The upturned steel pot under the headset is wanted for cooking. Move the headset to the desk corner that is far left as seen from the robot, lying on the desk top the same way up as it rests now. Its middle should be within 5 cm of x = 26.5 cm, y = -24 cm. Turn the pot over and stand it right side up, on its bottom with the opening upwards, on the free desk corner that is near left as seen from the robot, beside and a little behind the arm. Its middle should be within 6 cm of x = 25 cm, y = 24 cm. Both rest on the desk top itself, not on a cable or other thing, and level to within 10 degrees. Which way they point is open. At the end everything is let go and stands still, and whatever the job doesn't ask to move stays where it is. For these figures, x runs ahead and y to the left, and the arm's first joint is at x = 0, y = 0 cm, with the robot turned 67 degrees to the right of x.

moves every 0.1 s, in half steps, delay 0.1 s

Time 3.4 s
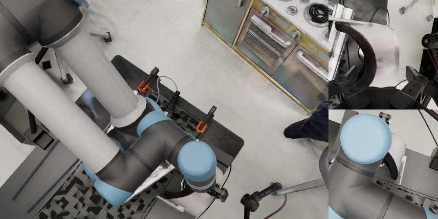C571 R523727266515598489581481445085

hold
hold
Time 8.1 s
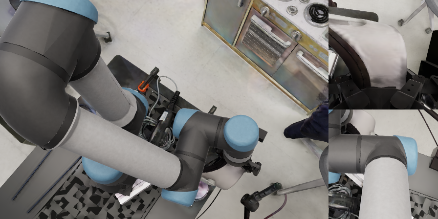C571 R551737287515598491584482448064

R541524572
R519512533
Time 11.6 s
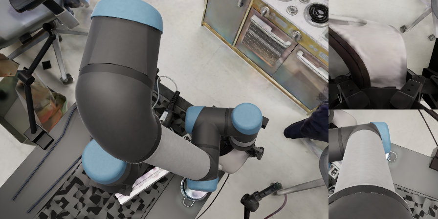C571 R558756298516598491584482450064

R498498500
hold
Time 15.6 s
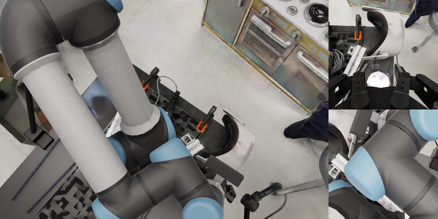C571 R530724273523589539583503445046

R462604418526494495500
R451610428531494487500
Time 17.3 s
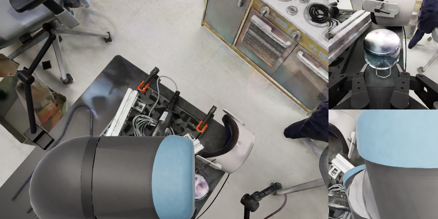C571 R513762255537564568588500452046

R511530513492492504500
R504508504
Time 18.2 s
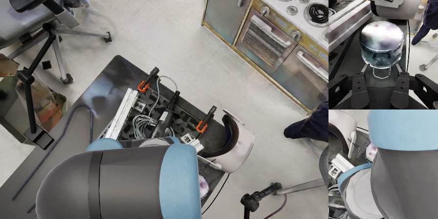C571 R515766256533567567590500456038

R500500500500500500468
R500500500500500500468
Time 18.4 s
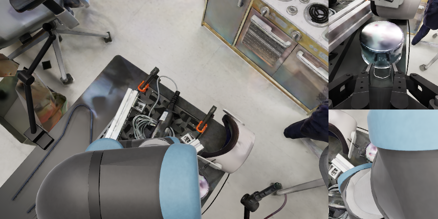C571 R515766256533567567590500456032

R500500500500500500468
hold
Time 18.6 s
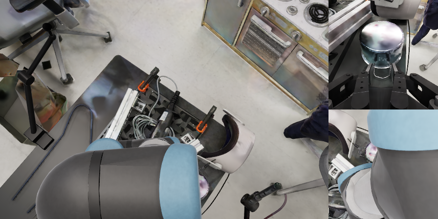C571 R515766256533567567590500456032

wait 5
R506460492492500506490
R513420487484500509490
R517390481473500513490
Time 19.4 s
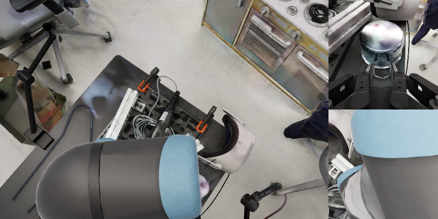C571 R515762256532569565590500456032

R517392485471502515490
R519392489467502517490
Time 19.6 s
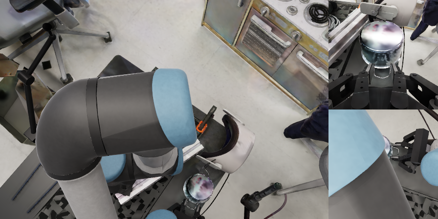C571 R517752254529575559589500455032

R518392495467504517490
R518394503465504518490
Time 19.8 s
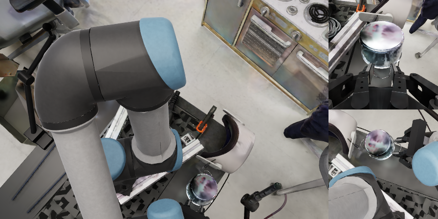C571 R519740253524584548589500454032

R516396509465504518490
R515400519465504518490
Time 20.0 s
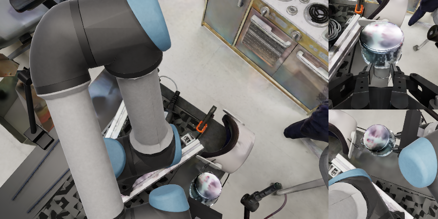C571 R520732254521589541588500453032

R513402525465504518490
R512404535467506519490
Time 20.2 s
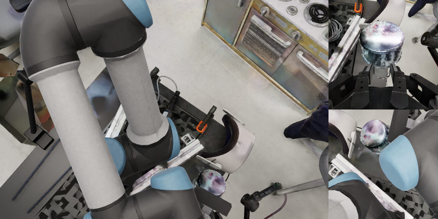C571 R522723255516594530588500452032

R512404541467506521490
R510406550467506521490
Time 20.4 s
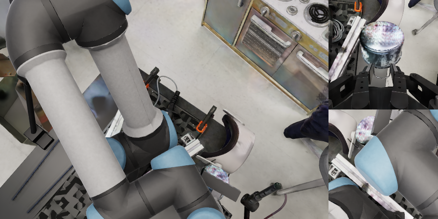C571 R523712260510598517587500450032

R509408556465504520490
R507412564467504519490
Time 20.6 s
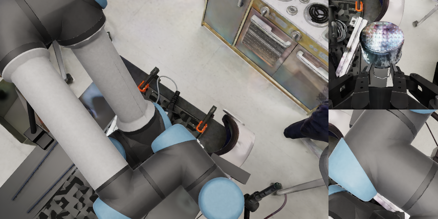C571 R524706264504599509586501449032

R509414568469506519490
R504448544481504511490
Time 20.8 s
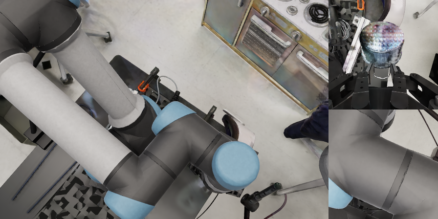C571 R525698270499600498585500448032

R503478518492502506490
hold
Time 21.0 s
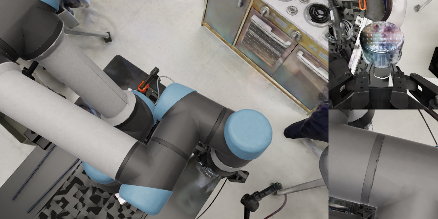C571 R525693274495600493585500447032

hold
hold
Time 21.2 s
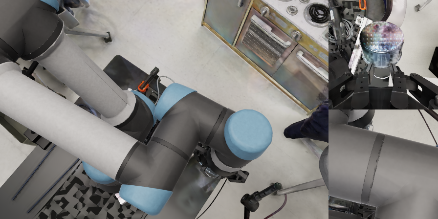C571 R525693274495600493585500447032

hold
R500500502
R503504512504500504490
R507508526508498510490
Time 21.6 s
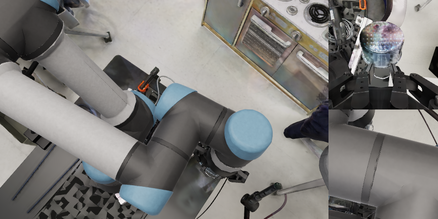C571 R525693274495600493585501447032

R512512543513498519490
R513514557515496527490
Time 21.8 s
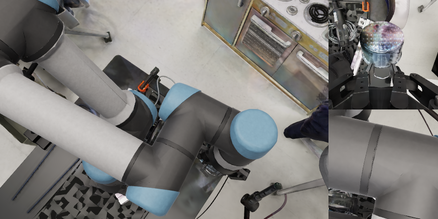C571 R526694277491599496585506447032

R515516571515496533490
R514520585514494539490
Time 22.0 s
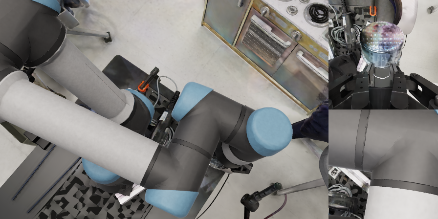C571 R527696282482598500584516449032

R512522597510496546490
R507526608508494552490
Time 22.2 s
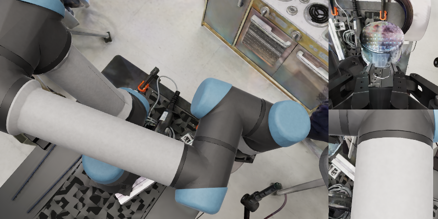C571 R528698292466594505581532452032

R499528618499494558490
R490530628493492562490
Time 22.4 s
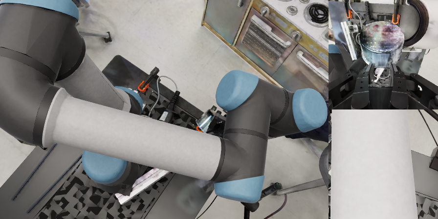C571 R529700300453588505577543453032

R482532633483490565490
R474534639475486567490
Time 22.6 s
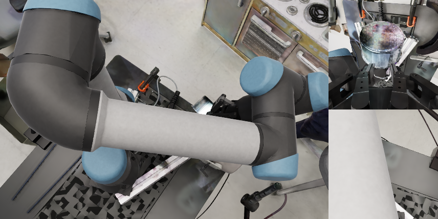C571 R528702311436577501568557453032

R462538642465482566490
R449540646455480564490
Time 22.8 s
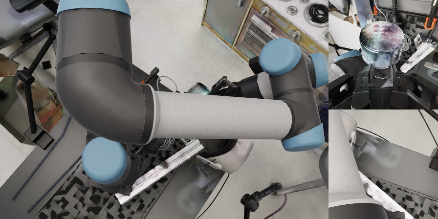C571 R525706324422561491557566451032

R437544645447476560490
R426548643439472555490
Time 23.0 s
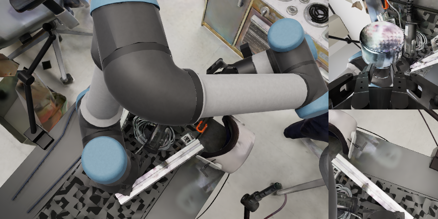C571 R519710341411537474545569443032

R414554638434466549490
R404558632430464543490
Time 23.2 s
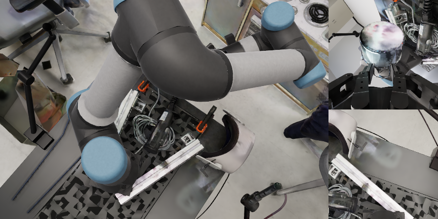C571 R513714350409520463541565436032

R394562623428460537490
R389564613427458531490
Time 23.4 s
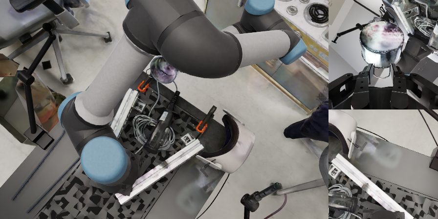C571 R502720365415493448542552425032

R383568601427456523490
R382568589431456517490
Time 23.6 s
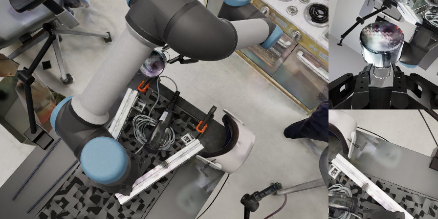C571 R494725372422478441547541422032

R383568575435456513490
R387566561442458509490
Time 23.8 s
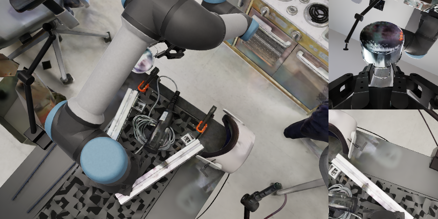C571 R483731380432461438556527422032

R396562547448462506490
R408554536458466504490
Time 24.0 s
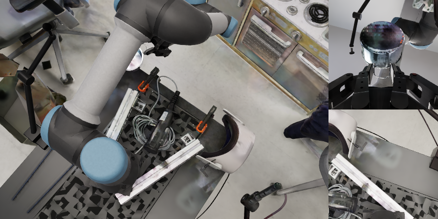C571 R471738387444445438568512428032

R425544525466472502490
R445534516474478501490
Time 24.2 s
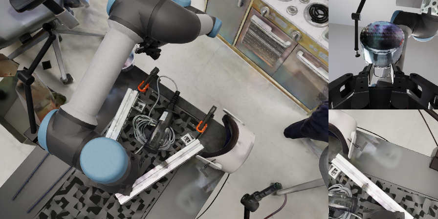C571 R465741389449439439573506432032

R466522508484488499490
R484510505492494500490
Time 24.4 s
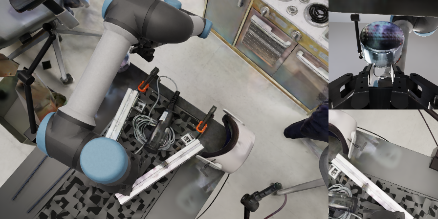C571 R460745390454434441578501438032

R494504502
hold
